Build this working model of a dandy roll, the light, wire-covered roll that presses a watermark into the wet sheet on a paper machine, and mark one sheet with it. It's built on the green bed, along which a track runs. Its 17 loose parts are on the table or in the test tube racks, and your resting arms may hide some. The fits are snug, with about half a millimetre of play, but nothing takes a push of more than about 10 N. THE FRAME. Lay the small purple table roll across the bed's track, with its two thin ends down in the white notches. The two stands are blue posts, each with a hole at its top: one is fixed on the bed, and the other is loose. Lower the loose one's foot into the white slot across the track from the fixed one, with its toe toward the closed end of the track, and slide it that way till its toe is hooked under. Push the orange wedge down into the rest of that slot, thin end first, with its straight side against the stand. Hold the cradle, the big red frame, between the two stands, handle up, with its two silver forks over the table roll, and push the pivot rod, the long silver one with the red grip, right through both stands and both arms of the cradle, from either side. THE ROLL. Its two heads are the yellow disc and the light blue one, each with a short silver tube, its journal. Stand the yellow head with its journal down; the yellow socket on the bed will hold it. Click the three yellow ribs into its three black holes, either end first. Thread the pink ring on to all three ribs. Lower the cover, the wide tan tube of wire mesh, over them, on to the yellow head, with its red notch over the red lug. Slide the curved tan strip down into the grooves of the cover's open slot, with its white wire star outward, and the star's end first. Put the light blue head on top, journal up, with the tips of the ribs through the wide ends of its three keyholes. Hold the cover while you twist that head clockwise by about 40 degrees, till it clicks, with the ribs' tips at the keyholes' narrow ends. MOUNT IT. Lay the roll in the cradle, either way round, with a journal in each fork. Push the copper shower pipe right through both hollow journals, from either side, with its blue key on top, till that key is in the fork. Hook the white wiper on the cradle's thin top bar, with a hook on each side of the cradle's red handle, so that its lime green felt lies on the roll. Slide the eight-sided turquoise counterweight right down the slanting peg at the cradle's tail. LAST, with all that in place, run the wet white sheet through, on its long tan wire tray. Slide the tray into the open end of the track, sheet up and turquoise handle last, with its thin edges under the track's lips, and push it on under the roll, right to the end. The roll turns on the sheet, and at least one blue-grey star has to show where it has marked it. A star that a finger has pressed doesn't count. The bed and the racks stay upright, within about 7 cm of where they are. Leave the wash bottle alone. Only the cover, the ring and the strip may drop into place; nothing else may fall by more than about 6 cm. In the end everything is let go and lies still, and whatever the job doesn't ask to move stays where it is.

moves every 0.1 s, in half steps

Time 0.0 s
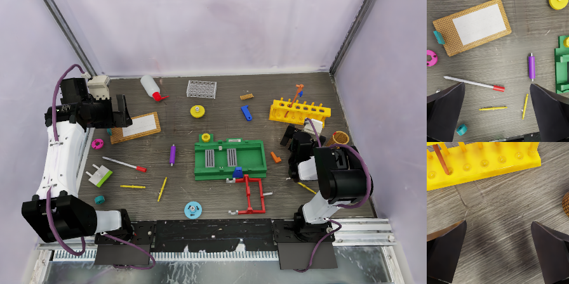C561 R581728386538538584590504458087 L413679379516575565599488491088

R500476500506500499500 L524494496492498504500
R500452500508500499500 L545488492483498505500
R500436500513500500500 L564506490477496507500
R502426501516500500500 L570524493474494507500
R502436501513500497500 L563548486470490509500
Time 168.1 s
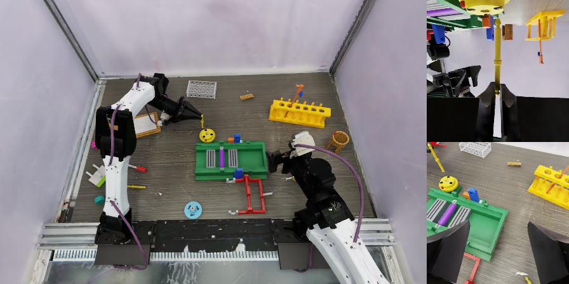C561 R547688354466517592594499535078 L481702396581557483524496597006

L513500506480492481495
L512504504481494482495
L510506500483494483495
L510504498481496485495
L508500496481496485495
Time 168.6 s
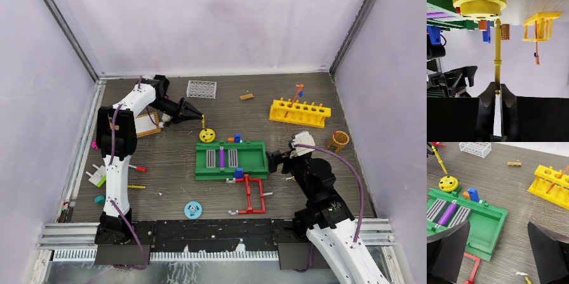C561 R547688354466517592594499535078 L482705397582555484522497598006

L508494496483498486495
L508492493483498486495
L508492493483498486495
L508490493484498485495
L507492495486498486495
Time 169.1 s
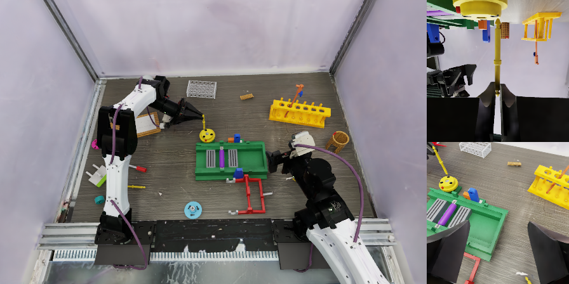C561 R547688354466517592594499535078 L482705398583553483521499598006

L505490497489498488495
L504492495492498491495
L501494496494500495495
L500496497
hold
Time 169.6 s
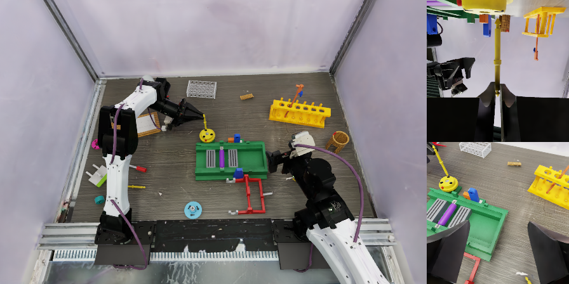C561 R547688354466517592594499535078 L483704397586548481520503598006

hold
hold
hold
L499498502
L499498502
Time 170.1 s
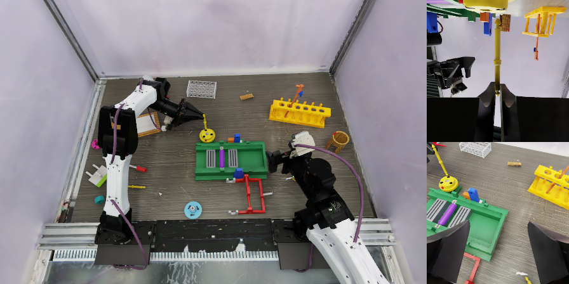C561 R547688354466517592594499535078 L483704397586548480520504598006

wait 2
L500506503504500501495
L500510503504502501495
L500510503
L500510503
L500506503
hold
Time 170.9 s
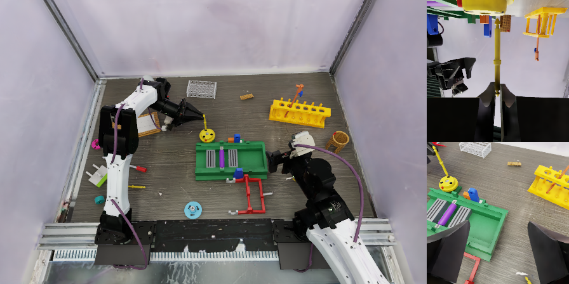C561 R547688354466517592594499535078 L483704397586548480521503598006

hold
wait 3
L499510502
L500514503
L500520503
L500522503499500502495
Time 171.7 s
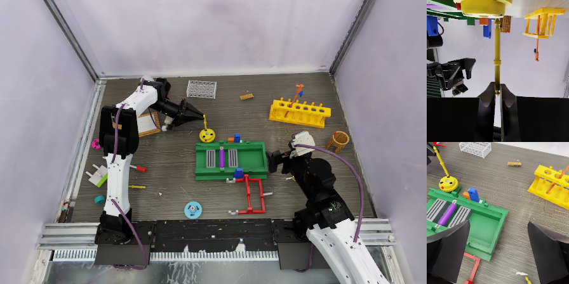C561 R547688354466517592594499535078 L483705397586548480521503598006

L499522502
L500522500497500503495
L500518500
L500512500
L500510500
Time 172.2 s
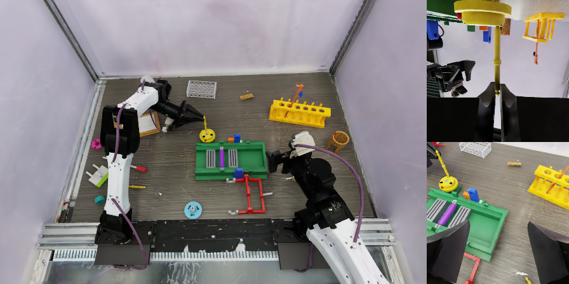C561 R547688354466517592594499535078 L483708398585548479521504598006

L500508500
L500506500
L500506500
L500506500
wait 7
L500506497
L498512496497500503495
L497516495
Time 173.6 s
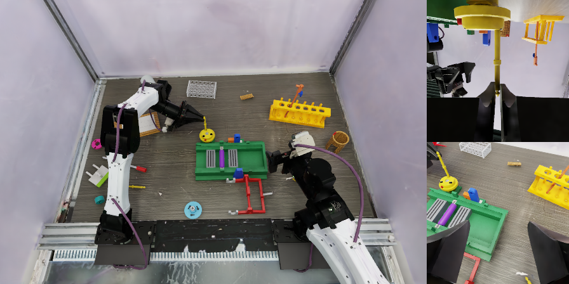C561 R547688354466517592594499535078 L483709398585549480521503598006

L497520495496500505495
L495524493495500506495
L495526493494500508495
L495532491494500511495
L493538489494500511495
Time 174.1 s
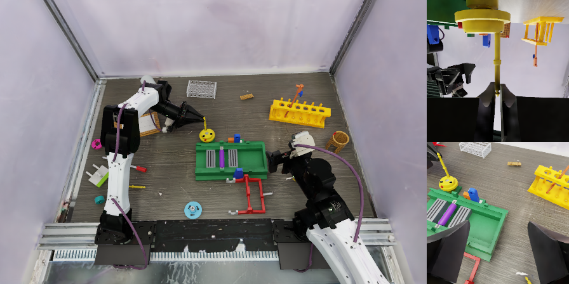C561 R547688354466517592594499535078 L483710398585549480521503598006

L493536489494500511495
L493536492494502511495
L492542491493502515495
L490546490493502515495
L492550488492502517495
L489556488491502518495
L490558487492502519495
L487564487491502521495
L487570484490502522495
L486574486490502525495
L484580485490502525495
L483584483489502527495
L483588483487502528495
L482594481488502531495
L482600481488502531495
L481602479488502534495
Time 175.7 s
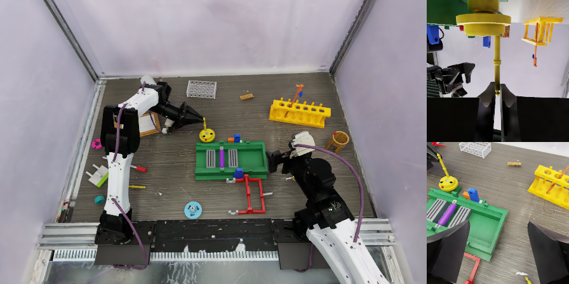C561 R547688354466517592594499535078 L483710398585548480521504598006

L479608478487504536495
L500500500500500500495
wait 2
L500506500
L498506499500500503522
L500506500500500503522
L500506500500500503520
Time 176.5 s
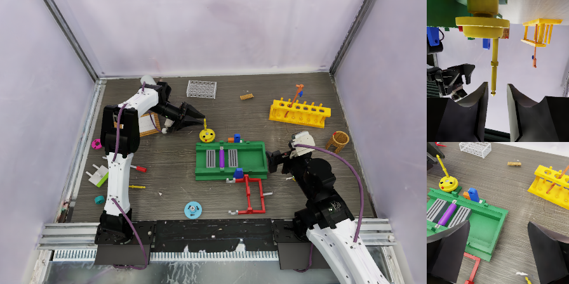C561 R547688354466517592594499535078 L483711398585549480521504598026

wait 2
L501496498
L501496498
L501496498
L501496498
L501496498
L501496498
L501496498
L501496498
L501496498
L501494498
L501494498
L501494498
L500494500
L502494501
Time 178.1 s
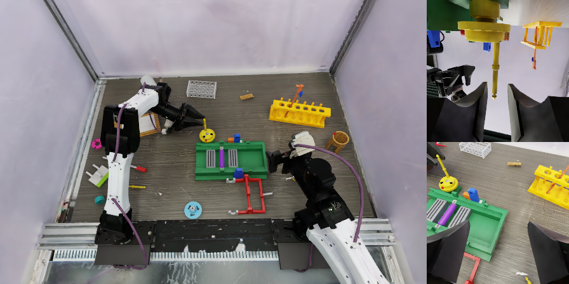C561 R547688354466517592594499535078 L482712398584550480521505598027

L502494501
L502494501
L500496500
L500496500
L500496500
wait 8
L483482505507498498500
L467466509511496496500
L439454505514496499500
L419442499516496503500
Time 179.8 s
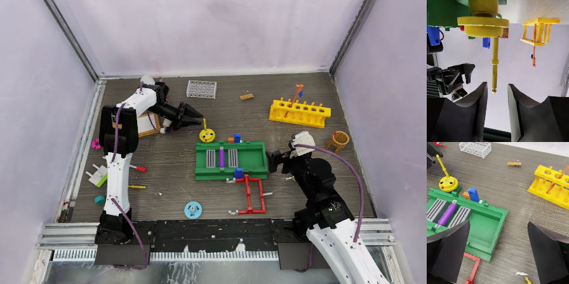C561 R547688354466517592594499535078 L479710398585549482520502598027

L425446494515496504500
L425462472511498514500
L428484452507502523500
L421498439505502532500
L435502453503502528500
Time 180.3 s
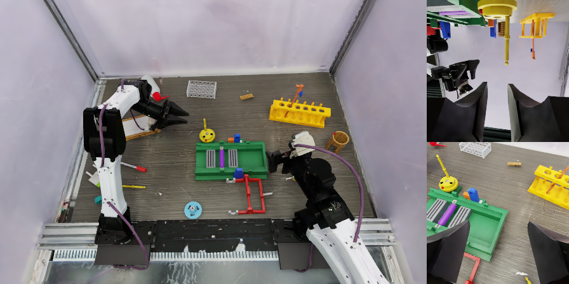C561 R547688354466517592594499535078 L467703394583554487517499599027

L427508454506500531500
L424512448506500533500
L416520435504500539500
L431512452505502532500
L430514453506502533500
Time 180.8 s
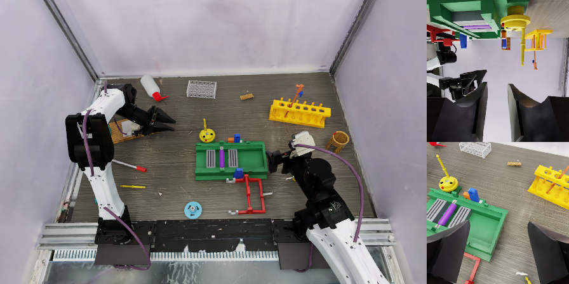C561 R547688354466517592594499535078 L455702386575566490514498599027

L428520446505502535500
L416528432501502540500
L429520448502502535500
L427518451504502537500
L426526442501502537500
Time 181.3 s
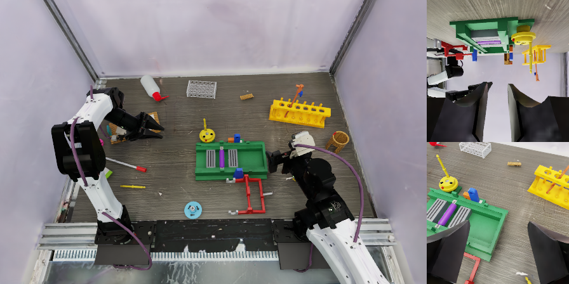C561 R547688354466517592594499535078 L444703378564577493513498599027

L416532429498500540500
L428526446501500534500
L426524448502502535500
L426528442501504537500
L415534431500502541500
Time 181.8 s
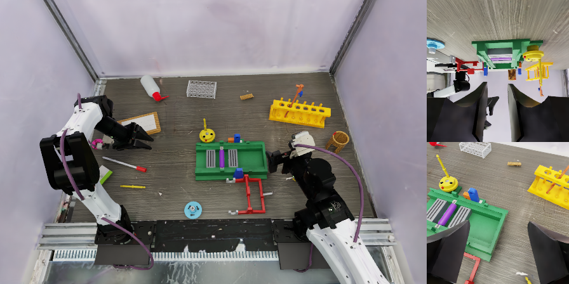C561 R547688354466517592594499535078 L434706367552585495511499599027

L428528446499502536500
L426528448501502537500
L423532445500504538500
L413540432500502541500
L425532450501502537500
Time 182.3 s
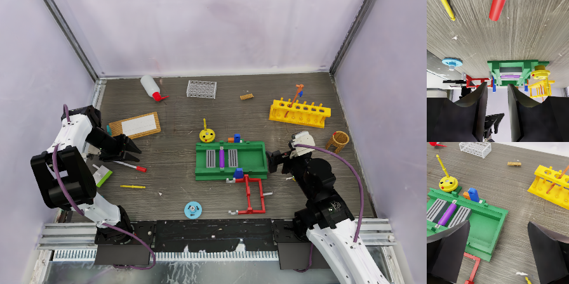C561 R547688354466517592594499535078 L423709357538593497508500600027

L425534452503504538500
L424538451503504538500
L419544444500504538500
L428536455498502534500
L435532466499504533500
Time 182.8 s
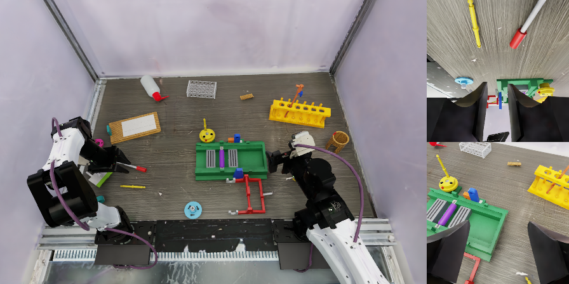C561 R547688354466517592594499535078 L414713349524597500506499600027

L444534470499506530500
L446536469499504527500
L447532473500504526500
L454526481500504523500
L459526484498504522500
